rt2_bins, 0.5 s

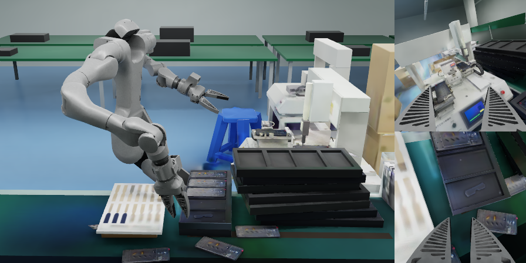R 428 -463 103, 17 25 -95, 98 -3 17, 45. L 367 255 307, 94 -1 -35, -11 -96 -27, 119. Camera 948 -1736 922, -32 88 -34, 94 34 0

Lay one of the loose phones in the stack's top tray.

0 118 108 123 115 124 198 143 128 128 128 128 128 128 2
